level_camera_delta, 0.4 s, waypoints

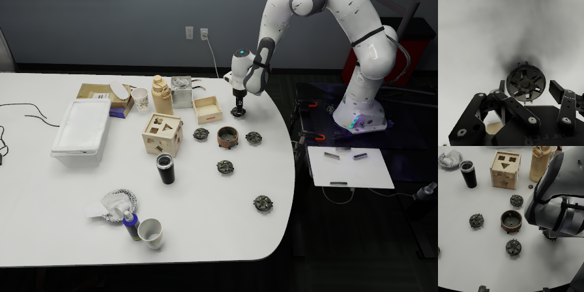R 105 1102 1155, 1 100 0, -2 0 -100, 77. Camera 1140, 0 77 64, 100 0 0

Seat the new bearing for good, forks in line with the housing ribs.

R499501501501500501499
